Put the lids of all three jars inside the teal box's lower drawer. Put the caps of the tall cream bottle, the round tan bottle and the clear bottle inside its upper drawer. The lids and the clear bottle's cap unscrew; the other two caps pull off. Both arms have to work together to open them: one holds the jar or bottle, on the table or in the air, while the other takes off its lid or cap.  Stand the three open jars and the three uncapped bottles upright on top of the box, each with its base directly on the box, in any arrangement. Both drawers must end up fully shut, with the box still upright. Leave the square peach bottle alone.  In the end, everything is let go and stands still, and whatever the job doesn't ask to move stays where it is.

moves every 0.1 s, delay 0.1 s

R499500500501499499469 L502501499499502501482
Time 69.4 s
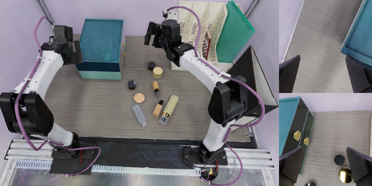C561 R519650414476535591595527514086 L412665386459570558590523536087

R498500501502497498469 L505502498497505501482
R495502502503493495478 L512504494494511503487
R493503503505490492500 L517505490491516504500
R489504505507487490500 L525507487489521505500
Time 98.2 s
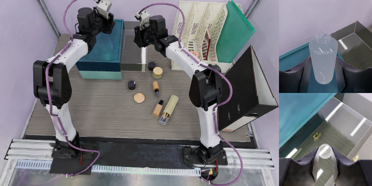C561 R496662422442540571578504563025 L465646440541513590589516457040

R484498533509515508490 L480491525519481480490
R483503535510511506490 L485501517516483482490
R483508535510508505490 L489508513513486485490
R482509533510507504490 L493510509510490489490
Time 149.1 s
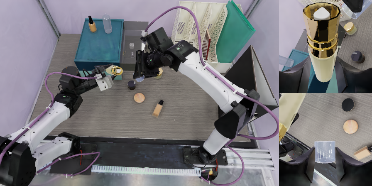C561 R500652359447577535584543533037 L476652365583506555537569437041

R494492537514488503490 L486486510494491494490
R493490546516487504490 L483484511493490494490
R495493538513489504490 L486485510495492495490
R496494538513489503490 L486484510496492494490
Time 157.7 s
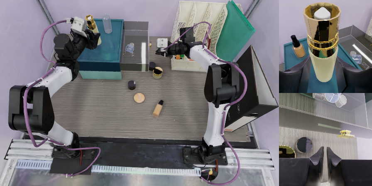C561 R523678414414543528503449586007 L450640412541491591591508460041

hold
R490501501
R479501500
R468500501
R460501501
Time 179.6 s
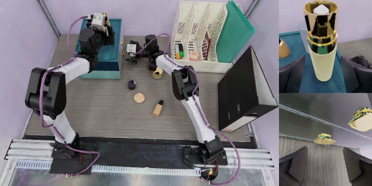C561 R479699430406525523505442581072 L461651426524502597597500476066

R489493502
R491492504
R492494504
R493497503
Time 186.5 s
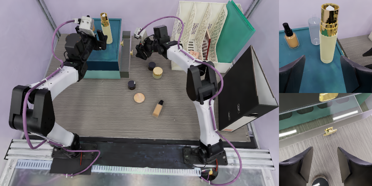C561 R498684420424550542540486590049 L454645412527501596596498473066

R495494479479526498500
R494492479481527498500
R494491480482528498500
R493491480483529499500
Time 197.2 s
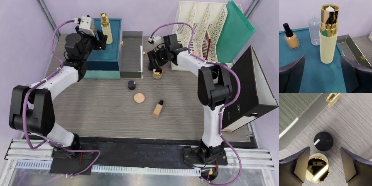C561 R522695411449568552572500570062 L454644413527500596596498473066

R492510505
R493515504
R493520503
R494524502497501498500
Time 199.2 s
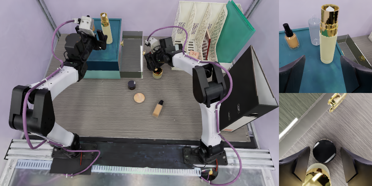C561 R519702413450569553572499569061 L454644413527500596596498473066

R500499500500500501460 L503500498500501500519
R500499500500500501460 L505500496501502501519
R500500500500500500460 L513504487502504502514
R501500499500500500460 L520508477503507502500
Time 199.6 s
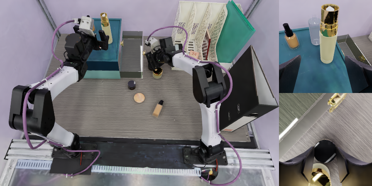C561 R519702413450569553572499569043 L454645412527501596596498473084

R501500499500500500460 L527510469505509503500
R501500499500500500460 L532508465506511503500
L527500475507509502500
L526500475507509502500
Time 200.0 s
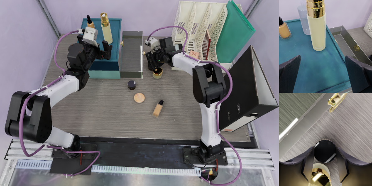C561 R519702413450569553572499569043 L459651403533503594594500467085

L526501474508509502500
L523503477506508502500
R501500498 L526505474506509502500
R502500497 L527503473507509502500
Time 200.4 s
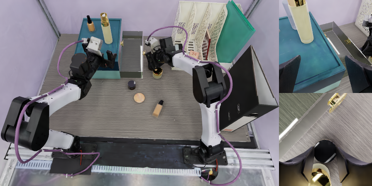C561 R519701413450569553572499569043 L464655395539501592592503461085

R502500497 L523503477506508501500
R502493495498500499490 L524504474506509501500
R503486492496500499490 L524503474507508501500
R503485492496499498490 L521503477506507501500
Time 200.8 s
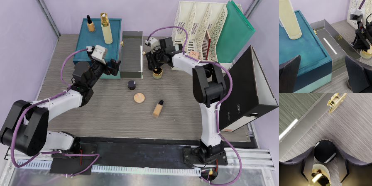C561 R519702413450568553572499569043 L470658387546499589589505455085

R503471492496500499490 L525504474507508501500
R502456493 L523504474507508501500
R502454496 L519503478506506500500
R499442495503500502490 L522504475506507500500
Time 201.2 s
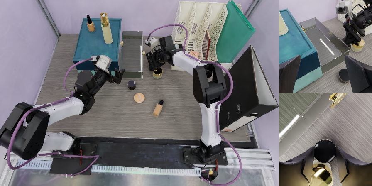C561 R520700411451572550572501569043 L476663379553498585585507447085

R497437492504500504490 L522502475507506500500
R497447490503500504490 L519502478507505500500
R493449482502499507490 L518503478506505500500
R488452473501497510490 L516500480507505499500
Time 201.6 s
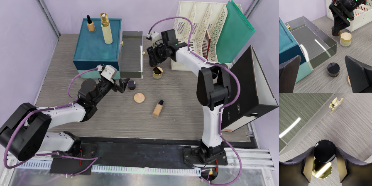C561 R520688410451570552573501568043 L482666371560497580580510441085

R486455465500496512490 L518503477506505500500
R483460456498495514490 L520507477505507500500
R481464455498496516490 L519508480504507501500
R479468456498496517490 L517510483504506501500
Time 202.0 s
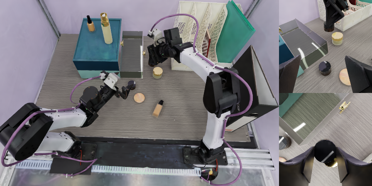C561 R517678401444565551572507569043 L487668363565494576576512436085

R477473455498497515490 L516509490503505501500
R475476456499498513490 L516508495503504500500
R476478458499498511490 L513505501503502500500
R474480458500498508490 L515504505503502500500
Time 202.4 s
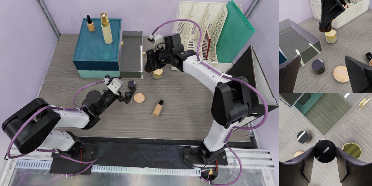C561 R512673388436560549569517570043 L491672360568495573573513433085

R475482462500498506490 L517500508503502499500
R477486466501499504490 L518498511503501499500
R483489474501499502490 L520494515504501498500
R490492483 L521493517504501498500
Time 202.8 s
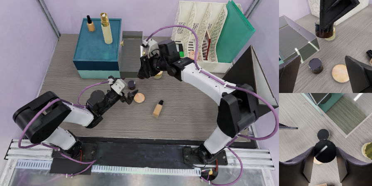C561 R503670375431557545565521573043 L494676362569497572572514432085

R496493492 L517493514504501498500
R499495496 L516495513503501498500
R500494498 L514495511503501498500
R500494499 L515495512503501498500
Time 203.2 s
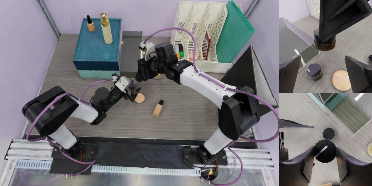C561 R501670373432557545566521572043 L497677366569496572572514432085

R500493499 L514495511503501498500
R500493499 L513495510503501498500
R500493499 L513495510503501498500
R499495499 L513496510503501499500
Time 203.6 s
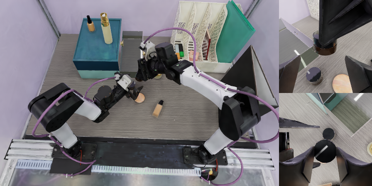C561 R502669373432557546566521572043 L499677368569496572572514432085

L512496508
L510495506
R500502500 L508495504
R501502500 L508495504
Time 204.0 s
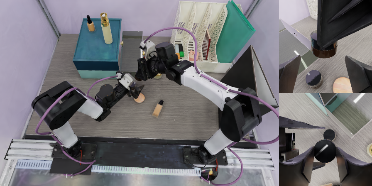C561 R501667372431556547566521573043 L501678370569496572572514432085

R501502500 L508496503
L508496503
L506496502
L504496500
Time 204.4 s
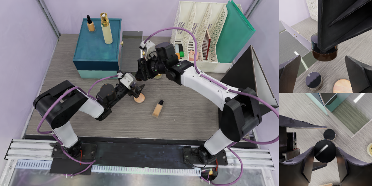C561 R501668372431556547566521572043 L502677371569495572572515432085

L503496500
L502498500
hold
hold
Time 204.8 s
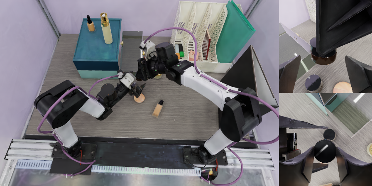C561 R501668372431556547566521572043 L503676371570493572572515432085

L500502499
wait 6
L500500500499500499481
L500499501500500499481
L502498502500500498486
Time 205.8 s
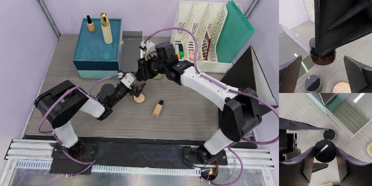C561 R501668372431556547566521572043 L503676371570493571571515432074

L504497503501500498500
L504496503
L504494503
L502494502
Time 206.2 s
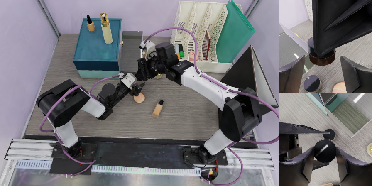C561 R501668372431556547566521572043 L504677371570493571571515431067

L502494502
L501495501
L501495501
L501496502501500498460
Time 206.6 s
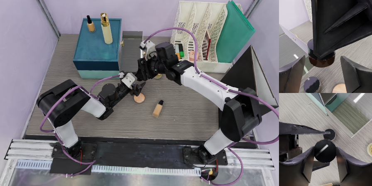C561 R501668372431556547566521572043 L504676371570492571571515431067

L500497502500499498460
L500498501500500499460
L501498500500500499460
R499500500500499501490 L501499499500501499460
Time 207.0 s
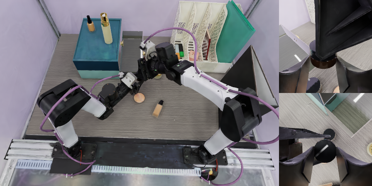C561 R501668372432556547566520572043 L504676372569492572572515432045

R498500500500498501490 L501499499500501499460
R498499498502493501490 L502499498499504499490
R497499496503488501490 L502500498499506499490
R497499495505480502490 L503500497498509499490
R497499494507474502490 L505500495497513499490
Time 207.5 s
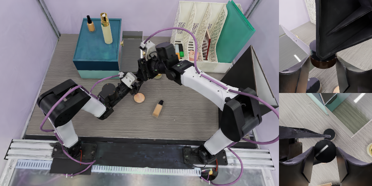C561 R501668372430556545564520574043 L504675372570491571571515432045

R496500493508469502490 L504501496497514500490
R496502493508467502490 L502502495496515500490
R495501492507466502490 L501501496496515500490
R496499492507466501490 L501499496496515500490
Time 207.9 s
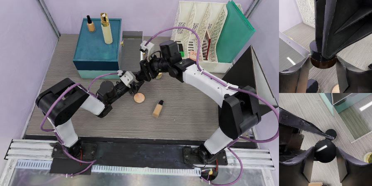C561 R502668371421552531545515588043 L505676371577493563564512424045

R498499491507467501490 L502498496497515500490
R500500490507467501490 L502499495497515500490
R501502488506467502490 L502499494497515500490
R502503487505467501490 L502500494497515500490
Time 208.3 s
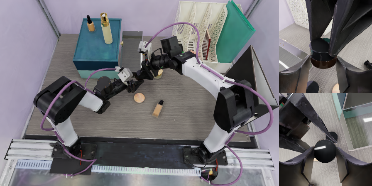C561 R501667371414550513519507598043 L505675372584493554555509417045

R503504487504468501490 L502501494497515501490
R505505485504468501490 L502502493497515501490
R506505484503469501490 L502502493497516501490
R507505483502469501490 L502503492497516501490
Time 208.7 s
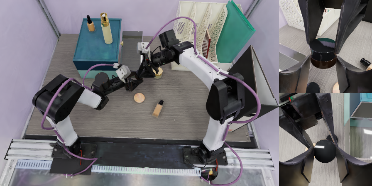C561 R501667371413550492491499600043 L504675372589494546546507412045

R507502486501473501490 L502502494497514501490
R507499488499477501490 L501502495497512501490
R508495489498484501490 L502502494498510501490
R508493490497490501490 L501503494498508501490
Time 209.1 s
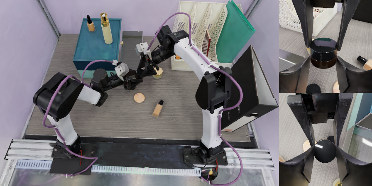C561 R501666371418551475468493594043 L504674372592494538538505408045

R508492491496494501490 L501504494498506501490
R506491493495496501490 L500505496498504501490
R504491496495498502490 L498505497498503501490
R504493497496499502490 L498506498498502501490
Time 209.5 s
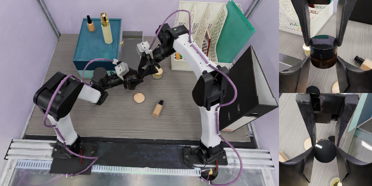C561 R502664370419552471462492592043 L505674371594494534534505406045

R503492498496499502490 L498507497498502501490
R502492500497499503490 L497507498
R502493500497499503490 L497506498
R502498497496499502490 L498504498
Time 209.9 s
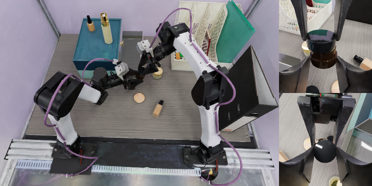C561 R502662371419552471461491592043 L505674371594494533533504406045

R502500495494499501490 L497502501
R502500494494499501490 L497502501
R502500494494500501490 L498502502
R502499494494500501490 L498502501
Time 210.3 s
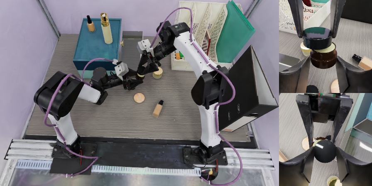C561 R502662372419552472461489592043 L505675371595494531531504405045

R501498494495500502490 L499502500
R500498495496500501490 L499502500
R499498497497500501490 L499502500
R499499498 L499502500
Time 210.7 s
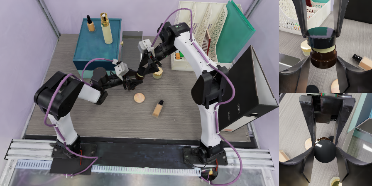C561 R503662371419550470461493592043 L505675371595494531531504405045

L499502500
hold
hold
hold
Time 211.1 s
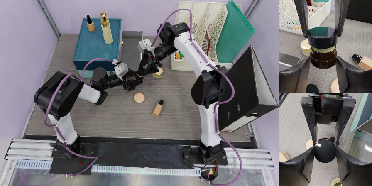C561 R503662370419549469461494592043 L505675371595495531531504405045

hold
R499501507502502499490
R498503513504503497490
R494506528507507495490
R492511540510510493490 L499501500499499501490
R492515544510512491490 L499502501
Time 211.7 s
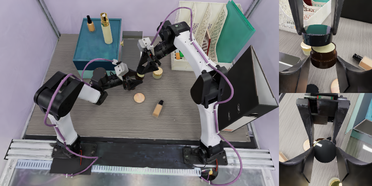C561 R502661373418549472463491593043 L505675371595495532532504405045

R491518548511514491490 L492499503498496502490
R490516552512516492490 L486495506497494501490
R489513554514517493490 L481491508497491501490
R488511556514518494490 L473481512498488501490
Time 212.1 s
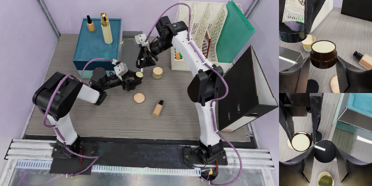C561 R500665385418555485473486595043 L502677372594498535535500406045

R487509555514519496490 L468476513499486501490
R487508555514519497490 L463473515499484501490
R487508553513520499490 L461475517499484501490
R487508551512520501490 L462480518497484501490
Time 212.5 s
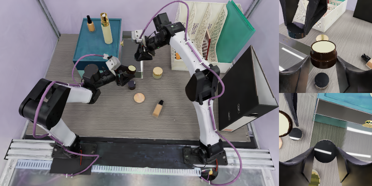C561 R498667398418558502486477596043 L492669377587498549549500413045

R487509551512520502490 L462484519497484501490
R490510539509517501490 L473489514497488501490
R490508539509517502490 L474485517499488501490
R490508538509517504490 L472481520500487501490
